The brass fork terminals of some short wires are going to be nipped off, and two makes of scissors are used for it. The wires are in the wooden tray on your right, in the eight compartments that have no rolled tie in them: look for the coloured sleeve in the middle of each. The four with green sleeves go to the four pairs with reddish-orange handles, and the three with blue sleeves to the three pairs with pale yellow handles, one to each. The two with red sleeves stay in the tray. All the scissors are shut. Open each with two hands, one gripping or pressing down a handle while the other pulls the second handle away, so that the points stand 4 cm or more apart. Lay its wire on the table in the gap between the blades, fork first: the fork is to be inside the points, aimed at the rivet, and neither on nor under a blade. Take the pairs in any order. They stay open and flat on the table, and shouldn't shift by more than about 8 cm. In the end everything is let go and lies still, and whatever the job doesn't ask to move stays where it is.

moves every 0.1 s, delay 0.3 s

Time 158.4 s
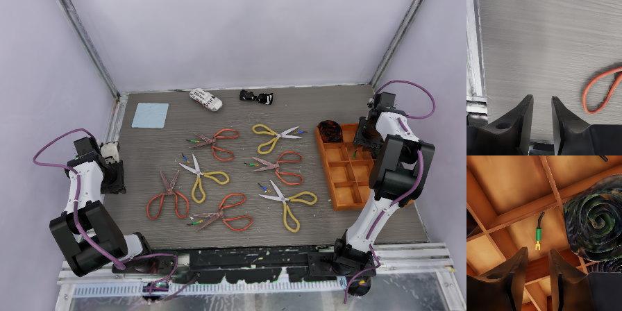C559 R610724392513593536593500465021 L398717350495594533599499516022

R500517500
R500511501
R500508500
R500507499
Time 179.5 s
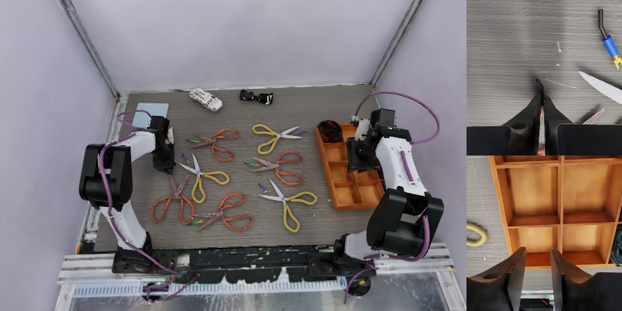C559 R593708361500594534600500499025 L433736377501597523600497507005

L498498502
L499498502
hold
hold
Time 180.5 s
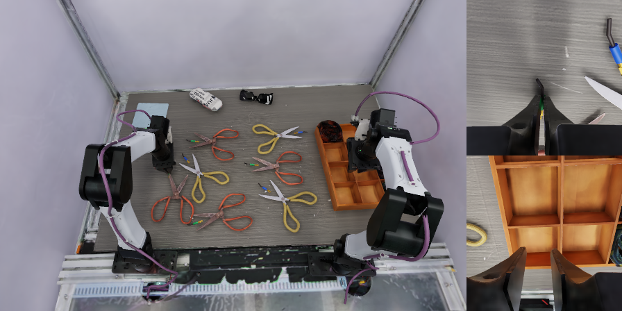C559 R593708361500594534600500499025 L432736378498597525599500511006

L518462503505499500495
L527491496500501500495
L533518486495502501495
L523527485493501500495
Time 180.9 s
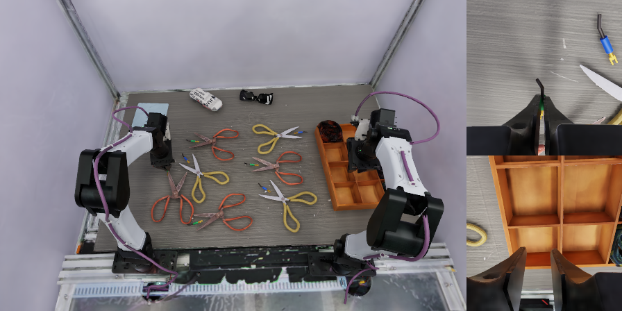C559 R593708361500594534600500499025 L432729379497596529599499512006

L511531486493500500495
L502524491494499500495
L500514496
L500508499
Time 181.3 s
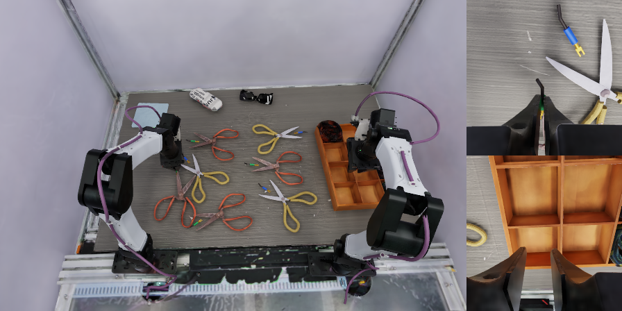C559 R593708361500594534600500499025 L441731377498596528600500508006

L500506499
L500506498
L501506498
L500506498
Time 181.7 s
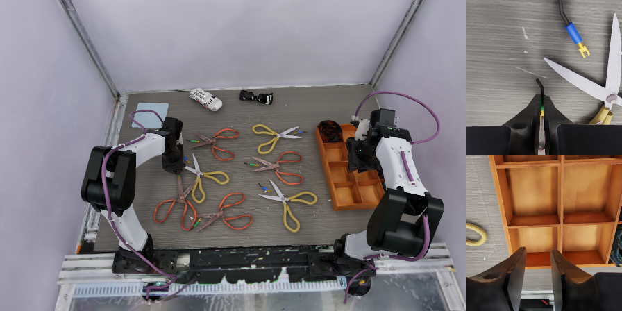C559 R593708361500594534600500499025 L441734376498596526600500509006

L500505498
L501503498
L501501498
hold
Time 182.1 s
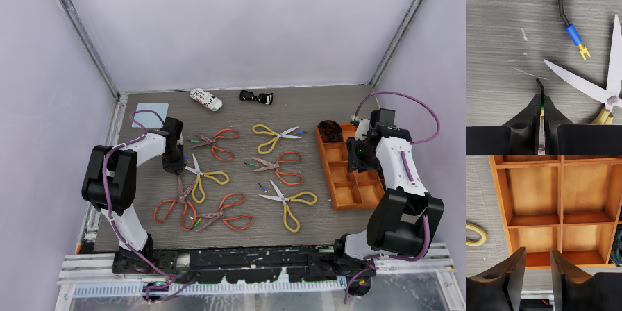C559 R593708361500594534600500499025 L441735376497597526600500509006

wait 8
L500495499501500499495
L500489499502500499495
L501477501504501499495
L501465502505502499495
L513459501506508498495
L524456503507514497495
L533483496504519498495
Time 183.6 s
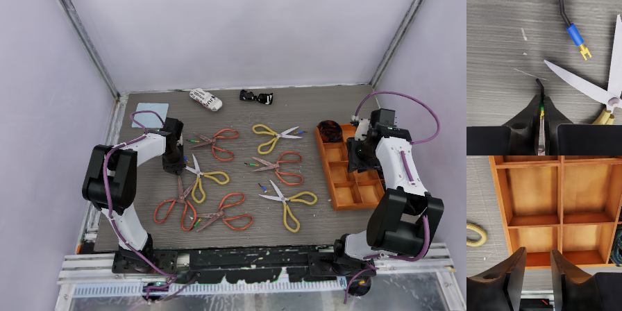C559 R593708361500594534600500499025 L441735375497597525600501509005

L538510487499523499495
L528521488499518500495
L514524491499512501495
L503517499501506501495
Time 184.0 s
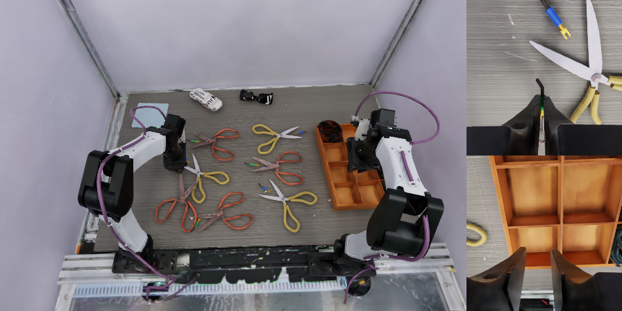C559 R593708361500594534600500499025 L446728373501596526600499501005

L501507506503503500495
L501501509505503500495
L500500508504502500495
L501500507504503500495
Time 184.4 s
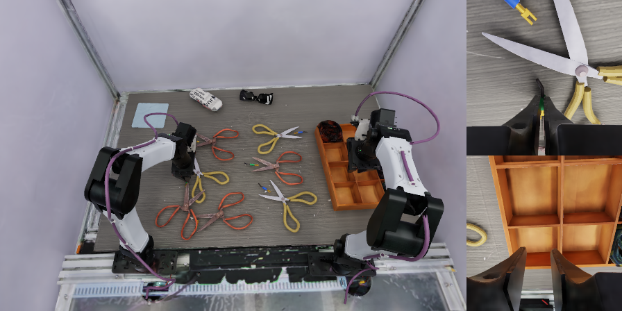C559 R593708361500594534600500499025 L451735369502598521600500491005

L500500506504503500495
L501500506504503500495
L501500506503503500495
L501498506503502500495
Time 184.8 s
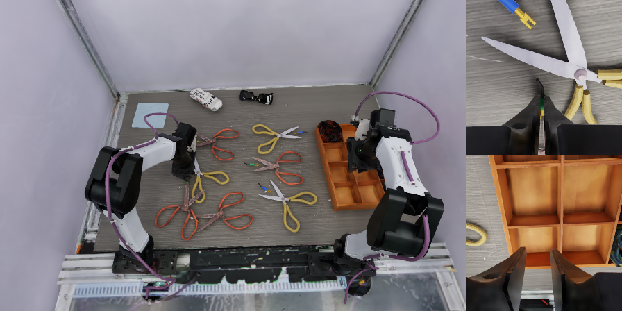C559 R593708361500594534600500499025 L451735369502597522600500491005

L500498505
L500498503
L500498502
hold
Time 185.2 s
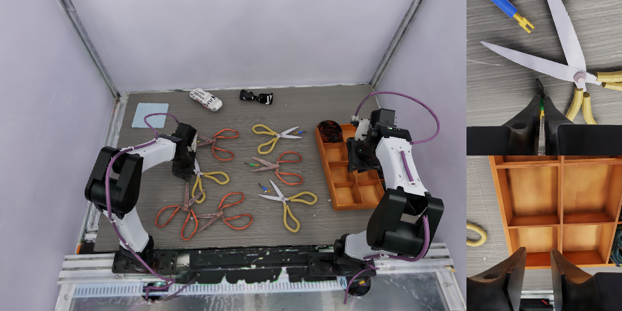C559 R593708361500594534600500499025 L451736370503597524599500489005

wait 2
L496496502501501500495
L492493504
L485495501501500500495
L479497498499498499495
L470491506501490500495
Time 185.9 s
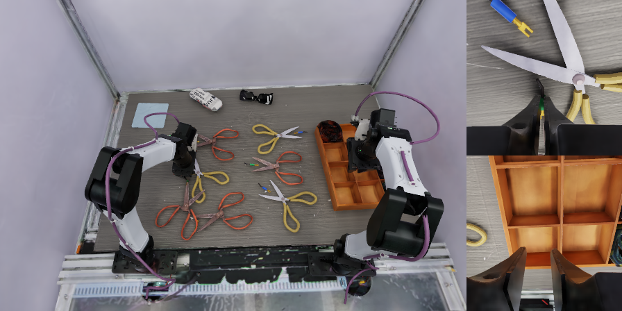C559 R593708361500594534600500499025 L451736371503597525599500488005

L466485515503484500495
L463489519503480500495
L462493520502477500495
L470496518503481499495
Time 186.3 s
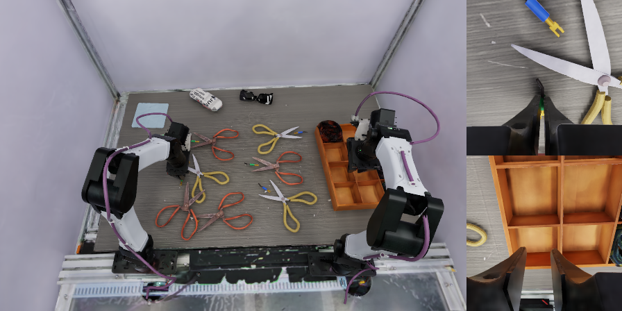C559 R593708361500594534600500499025 L444736372501597525600501492005

L477499515502486499495
L487503509501492500495
L493504507500495500495
L497502506501496500495
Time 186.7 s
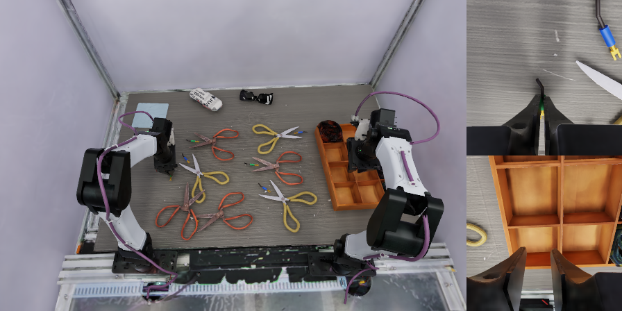C559 R593708361500594534600500499025 L433734376498596526600500510006

L498501506501496500495
L498500506501496500495
L497500505501496500495
L497500505501496500495
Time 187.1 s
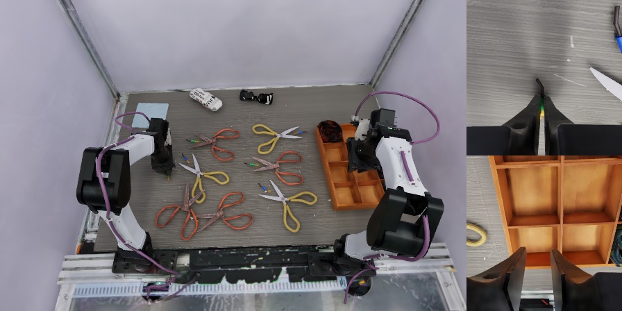C559 R593708361500594534600500499025 L432735376497597526599500512006

L497500505501496500495
L498500505501497500495
L498500504
L499499504
L499497504
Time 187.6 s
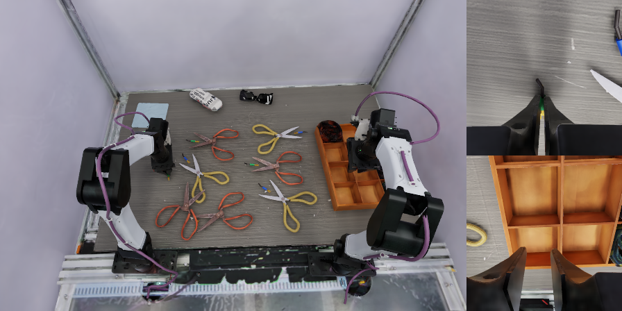C559 R593708361500594534600500499025 L431735376497596526599500514006

L500497503
L500498502
hold
hold
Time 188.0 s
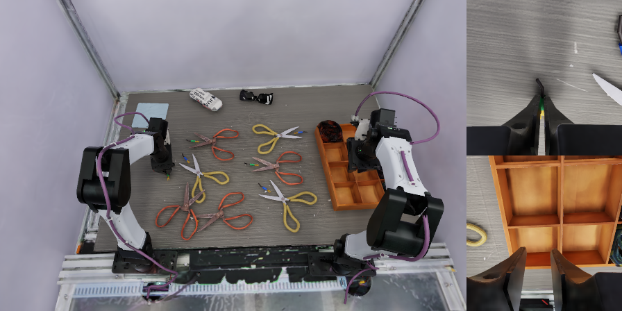C559 R593708361500594534600500499025 L431736377496596526599500516006

hold
L500500500499500500514
L500501499499500500511
L500495499500500500509
L500489497501500500500
L501477500503500500500
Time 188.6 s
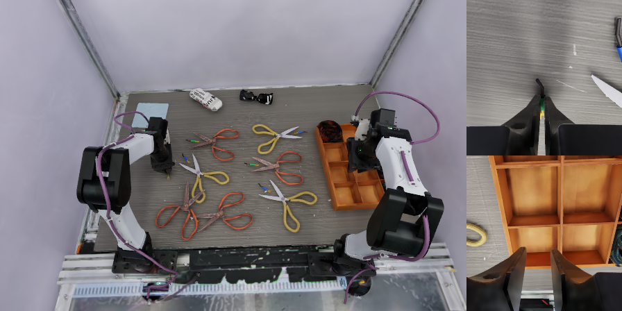C559 R593708361500594534600500499025 L431735378496596527599500516011

L501464502505501499500
L507464487504503499500
L513470469501505499500
L523484439497511500500
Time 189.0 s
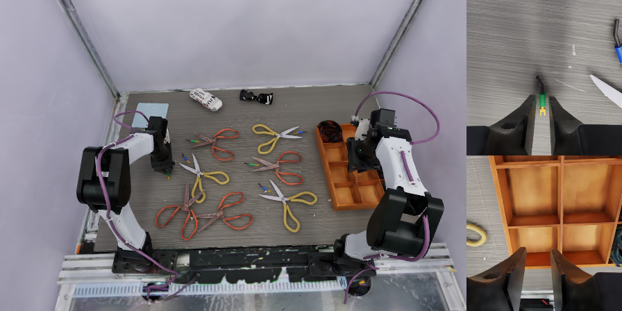C559 R593708361500594534600500499025 L431734378496596527599500516016

L532499414492516501500
L538507399490523502505
L538506400491527502505
L536506407493532502500
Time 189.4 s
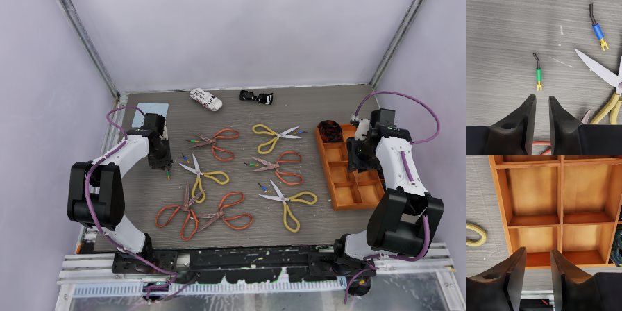C559 R593708361500594534600500499025 L434724372498594534599498511016

L535508411494535502500
L524510429495529503500
L513512445495522503500
L500511468495510503500
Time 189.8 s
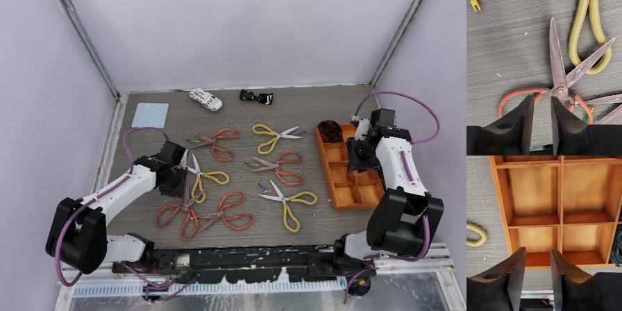C559 R593708361500594534600500499025 L448724346507595529598499480020

L494510480495504503500
L493508486496502503500
L494508487496502503500
L494508487496502503500
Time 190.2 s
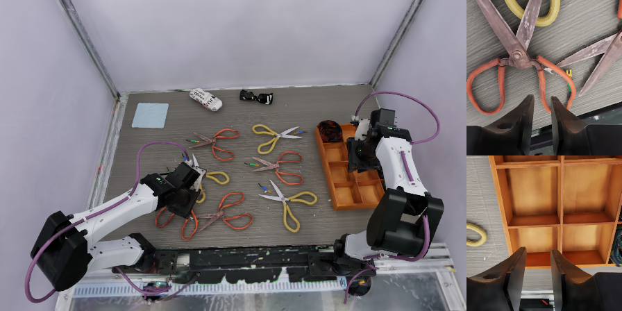C559 R593708361500594534600500499025 L455724332513596526591499458020

L494508487496501503500
L494507488497501503500
L496504492
L498501496
hold
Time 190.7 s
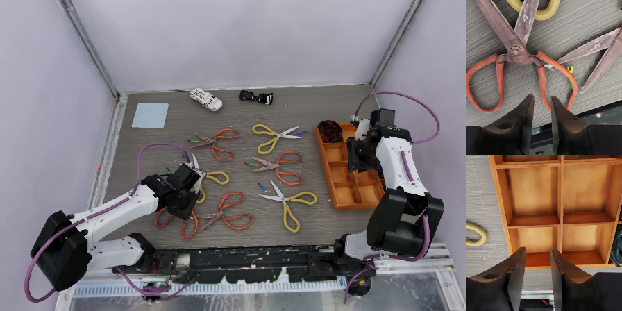C559 R593708361500594534600500499025 L454726330512596524590499457020

hold
hold
hold
hold
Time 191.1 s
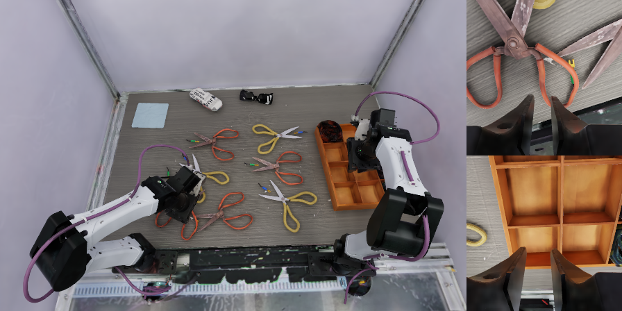C559 R593708361500594534600500499025 L453726329511597522590500457020

L501510502
L502519504501500499500
L501526503500500499500
L502528503500500499500
L503521505
L504516505501500498500
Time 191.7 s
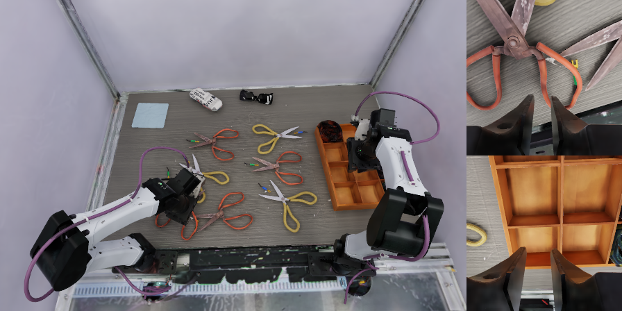C559 R593708361500594534600500499025 L452730328510597522590501457020

L506508507502500497500
L507503508502500497500
L507500508502500497480
L507500508502500497480
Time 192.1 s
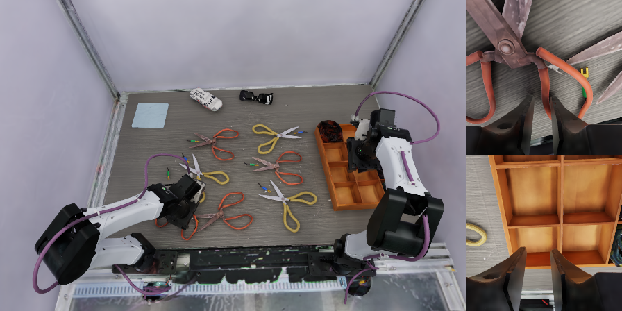C559 R593708361500594534600500499025 L451736326508598520590501457020

L506499507502501498487
L506498506501501498494
L505495506501501498494
L504492505501500498494
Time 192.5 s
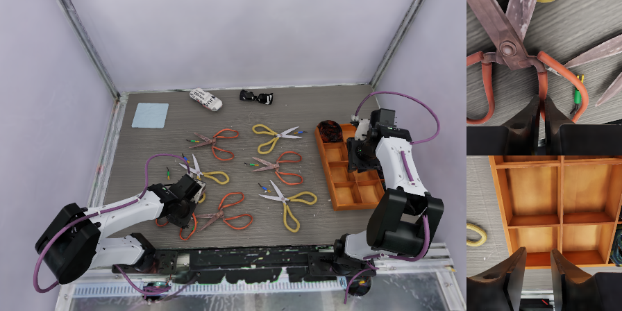C559 R593708361500594534600500499025 L451736327508598520590501457007

L505486506
L506481507502501497494
L508479510503500497494
L511479512504500496494
L510483512503500496494
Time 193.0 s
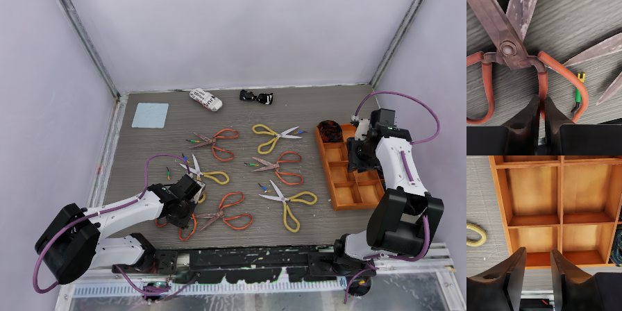C559 R593708361500594534600500499025 L451736326508598519590501457007

L509487510503501497494
L508489510503501497494
L509489510503501496494
L509489511503500496494
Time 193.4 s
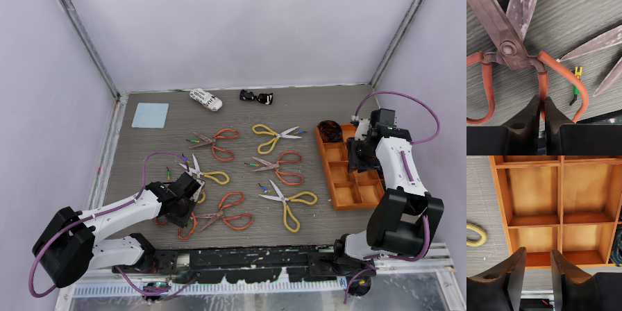C559 R593708361500594534600500499025 L451733326508598520590501457007

L510489511503500496494
L509491510503501496494
L507494506502501497494
L503498502
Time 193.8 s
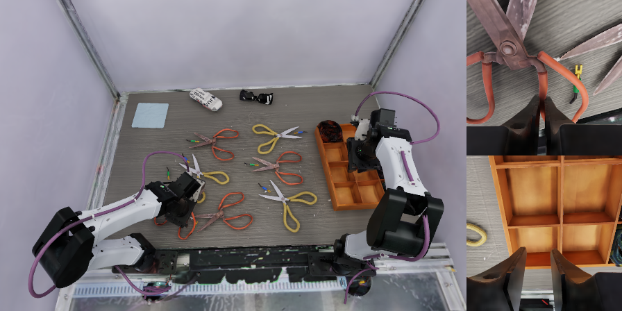C559 R593708361500594534600500499025 L451732327508598520590501457007

L502500502
L501500501
L501500501
L501500502
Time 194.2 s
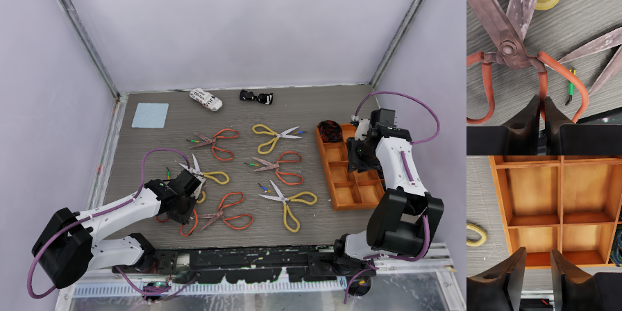C559 R593708361500594534600500499025 L453731328510597522590500457007

L501500502
L501500502
hold
hold
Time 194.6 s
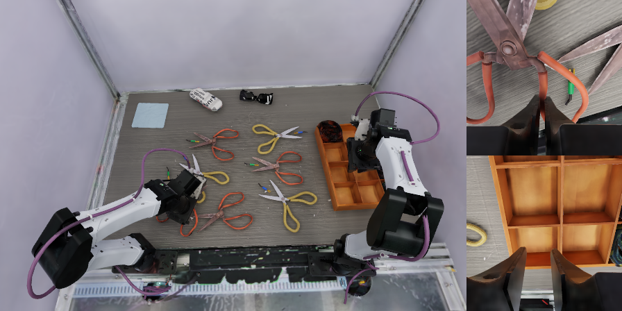C559 R593708361500594534600500499025 L453731328511597522590500456007

hold
hold
hold
hold
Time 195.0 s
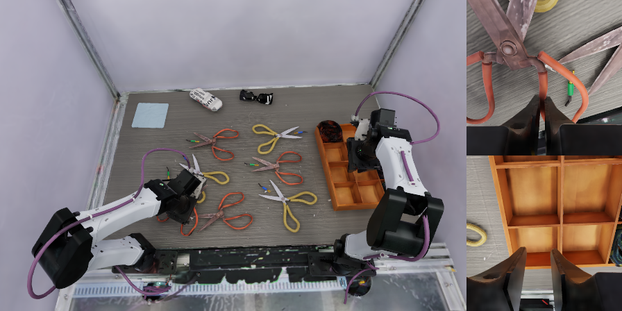C559 R593708361500594534600500499025 L453731329511597523590500456007

L496500506500492502494
L491499513500484503494
L481500521497471505494
L471502526495462507494
L466505529494459508494
L465506529495460508494
L474511518496470506494
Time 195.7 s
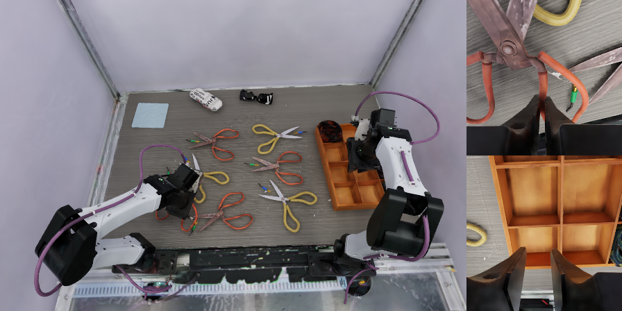C559 R593708361500594534600500499025 L452730334508597523595499470007

L482515509497480505494
L490517499498489504494
L494517494498494503494
L494514492498496503494
